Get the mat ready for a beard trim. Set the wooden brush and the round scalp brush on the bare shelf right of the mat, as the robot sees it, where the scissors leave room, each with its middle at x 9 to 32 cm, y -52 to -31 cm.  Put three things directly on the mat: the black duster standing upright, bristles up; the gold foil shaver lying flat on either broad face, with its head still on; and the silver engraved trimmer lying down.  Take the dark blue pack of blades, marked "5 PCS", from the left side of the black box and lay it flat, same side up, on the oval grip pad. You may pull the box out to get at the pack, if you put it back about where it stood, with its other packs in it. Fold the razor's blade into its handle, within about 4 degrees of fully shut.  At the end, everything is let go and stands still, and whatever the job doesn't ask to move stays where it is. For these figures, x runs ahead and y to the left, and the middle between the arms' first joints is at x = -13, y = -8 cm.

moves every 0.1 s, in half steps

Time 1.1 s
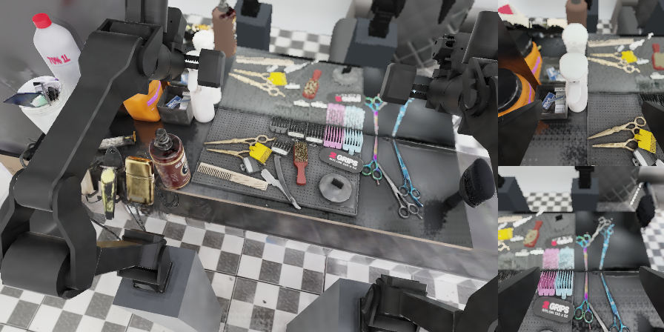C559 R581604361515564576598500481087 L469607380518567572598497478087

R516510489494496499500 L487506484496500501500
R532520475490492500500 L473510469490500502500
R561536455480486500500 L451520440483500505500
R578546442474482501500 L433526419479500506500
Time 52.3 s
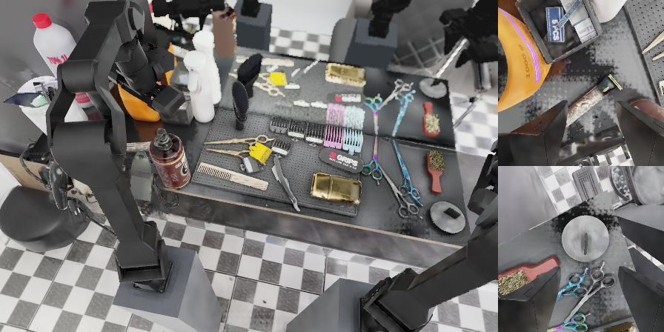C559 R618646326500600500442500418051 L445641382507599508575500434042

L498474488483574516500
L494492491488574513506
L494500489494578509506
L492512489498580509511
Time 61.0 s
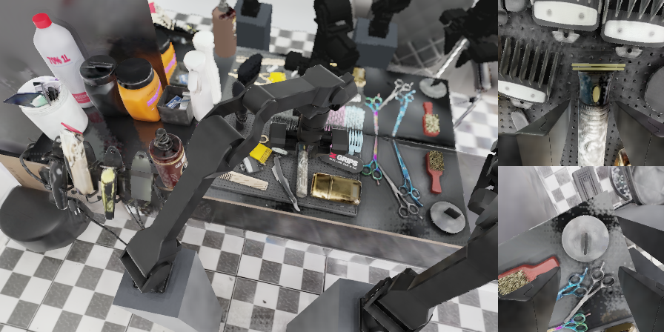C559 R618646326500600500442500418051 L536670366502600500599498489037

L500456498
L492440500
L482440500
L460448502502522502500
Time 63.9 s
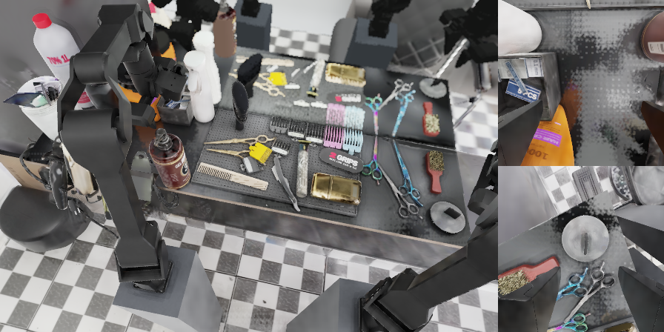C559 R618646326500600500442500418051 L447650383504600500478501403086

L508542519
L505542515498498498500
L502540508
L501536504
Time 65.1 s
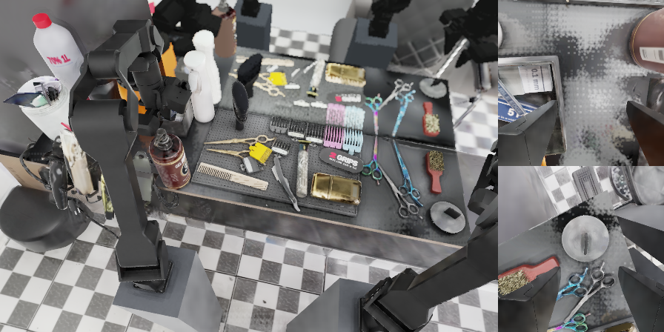C559 R618646326500600500442500418051 L447659378502599484479485403056

L495502474496500499491
L495504474495500497491
L495504476495500497491
L495502476496500499495
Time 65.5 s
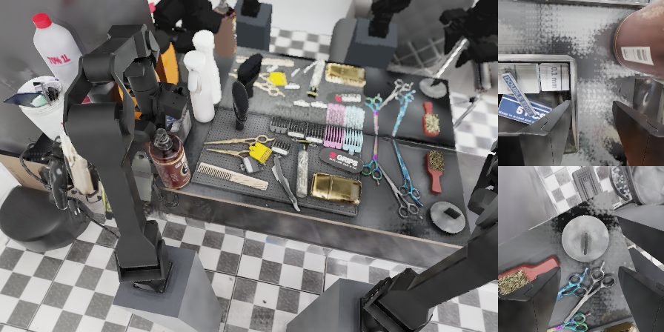C559 R618646326500600500442500418051 L446660373503598481479482404037

L497500486498500500491
L499500494498500500491
L500500498500500500491
L500500500500500500491
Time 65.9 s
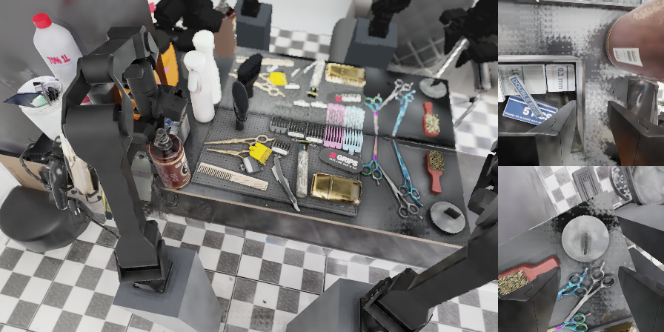C559 R618646326500600500442500418051 L446659371503598480480481404021

L500500500500500500491
L500500500500500500495
L500500502500500500495
hold
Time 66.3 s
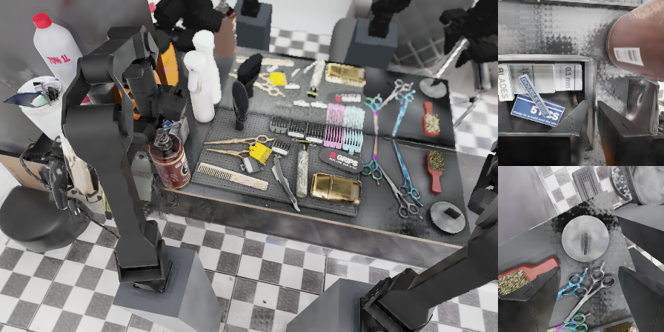C559 R618646326500600500442500418051 L446659371503598480480481404007

hold
hold
hold
L500480500
L500460502
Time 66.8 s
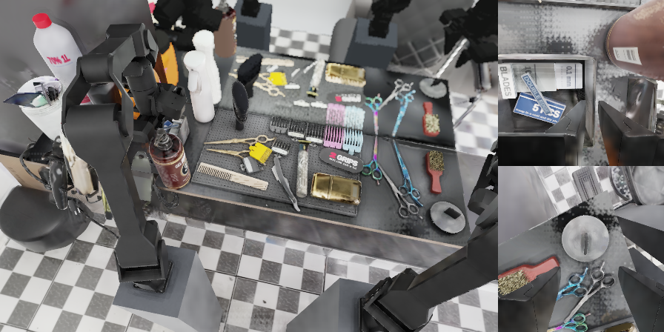C559 R618646326500600500442500418051 L446657372503598480480481404011

L499436516513498502500
L498422531527498503500
L498432531529496504500
L499450525523496504500
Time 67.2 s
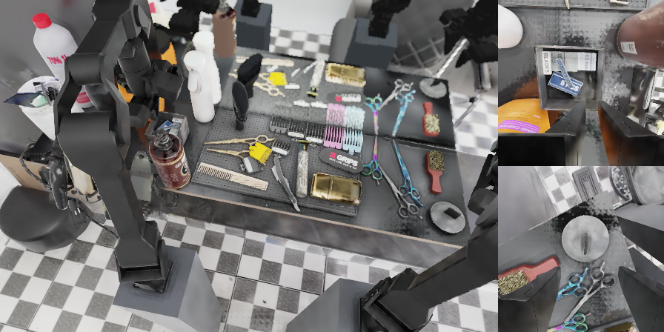C559 R618646326500600500442500418051 L445644377501600495481495402011

L499472515511484502500
L500482510504472499500
L502484508502450498495
L502480510501434496495
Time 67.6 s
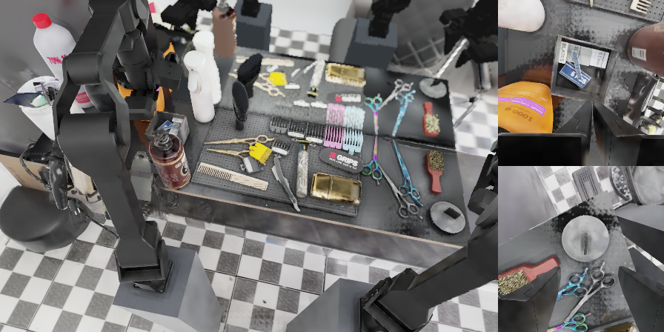C559 R618646326500600500442500418051 L445640379501600499507499400001

L502482510501424494500
L502486508501420494505
L499496506501420496505
L499502504502420500505
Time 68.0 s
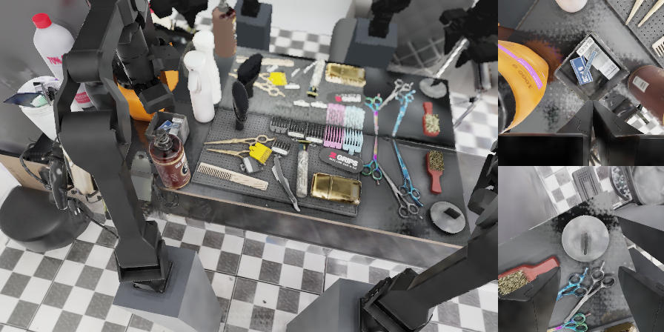C559 R618646326500600500442500418051 L445638381503600500553498415000

L496514501502420502505
L493522497501420504505
L495526497500428502505
L496524499500438502505
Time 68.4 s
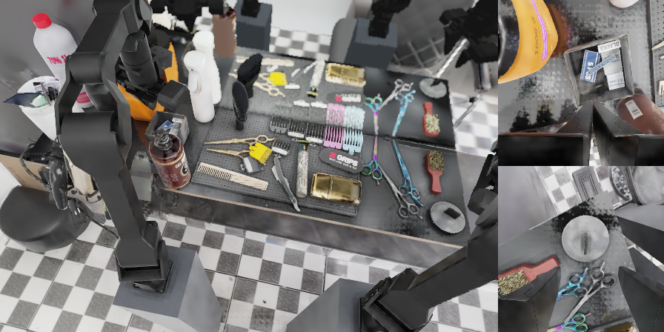C559 R618646326500600500442500418051 L443642380498600500591502460000

L496522499501460504505
L496520499501476504505
L493542497497488507505
L491560498496494511505
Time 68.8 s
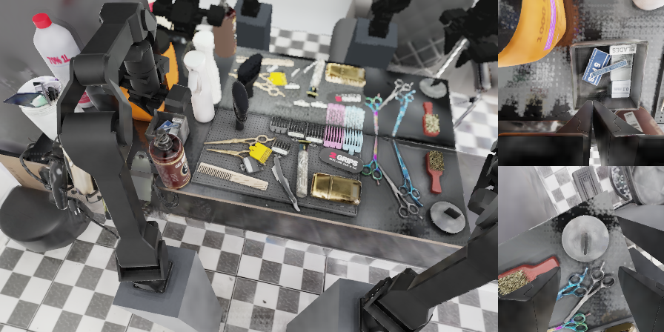C559 R618646326500600500442500418051 L443647380495600499596504474000

L492564500496496511505
L494558501496498509505
L496544501499498504505
L496540501498500502505
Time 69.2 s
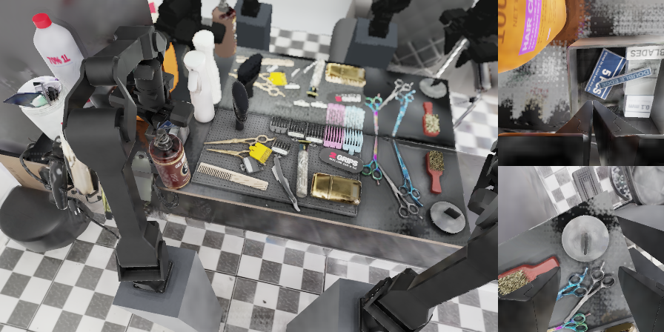C559 R618646326500600500442500418051 L441659379488599497596511475000

L498522500500500500505
L500508500500500498505
L500500500500500500505
L500500500500500500505
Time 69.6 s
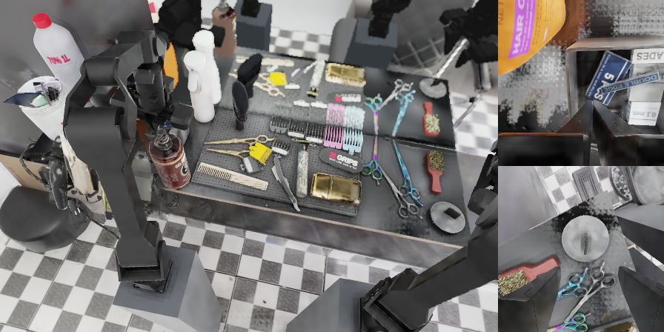C559 R618646326500600500442500418051 L441661379489599497596510476000

L500500500500500500505
L502500500500500500505
L500504502500500500505
L498506502500500500505
L501508504500500500505
L501508504500502500505
L500508502500500500505
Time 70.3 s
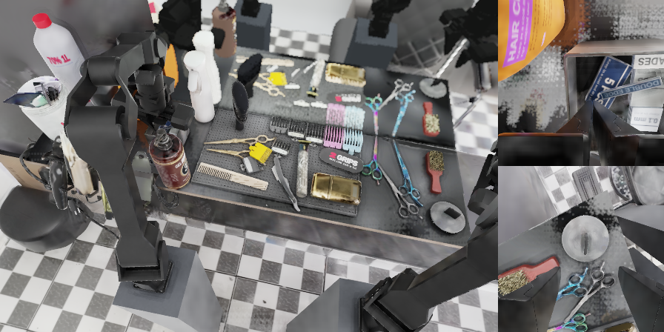C559 R618646326500600500442500418051 L441662380489599497596510475000

L500508500498500500505
L500506500498500500505
L500504500500500498505
L500500500500500500505
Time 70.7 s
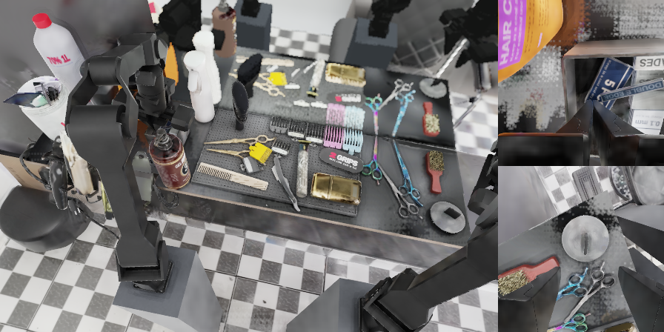C559 R618646326500600500442500418051 L441663380489599497596510475000

L502500500500500500505
L500500500500500500505
L500500500500500500505
L500500500500500500505
L502502498500500500505
L504502497500500500505
L505502495500500500505
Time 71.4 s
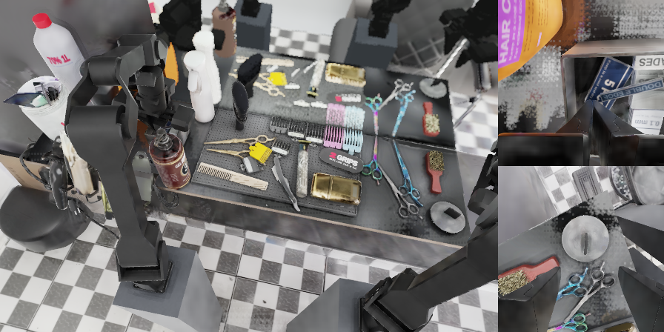C559 R618646326500600500442500418051 L441663380488599497596510475000

L507502493500500500505
L505502493500500500505
L505502493500500500505
L507502493498500498505
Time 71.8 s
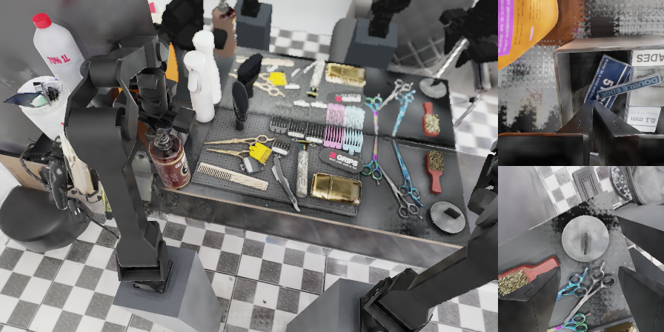C559 R618646326500600500442500418051 L442663379488599497596511475000

L507502495498500498505
L507502495500500500505
L507502495500500500505
L505502495500500500505
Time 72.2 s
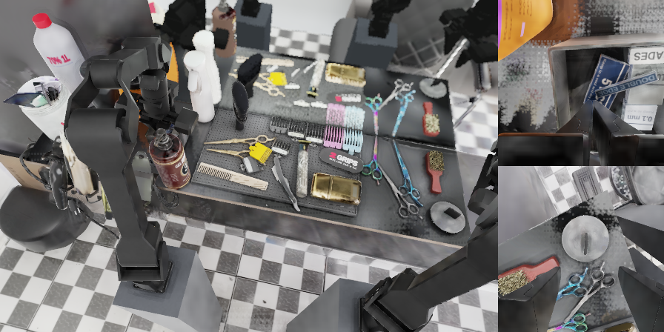C559 R618646326500600500442500418051 L443663378488599497596511475000

L504502497500500500505
L502502498498500500505
L502502498498500498505
L500500500500500498505
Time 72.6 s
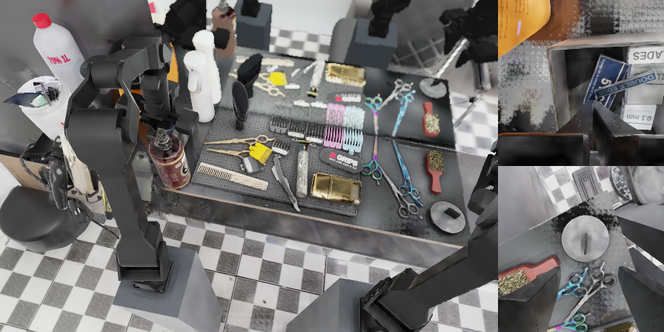C559 R618646326500600500442500418051 L443663378488599497596510475000

L500502498500500500505
L500500498500500500505
L500502498500500500505
L502500500500500500505
L502500498500500500505
L504500497500500500505
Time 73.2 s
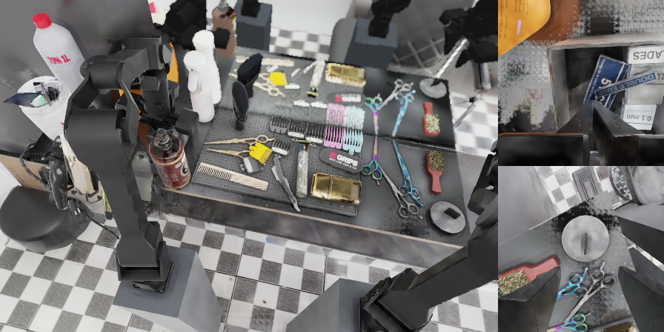C559 R618646326500600500442500418051 L444663377488599497596511475000

L505500497500500500505
L507500495500500500505
L509500494500500500505
L507498495500500500505
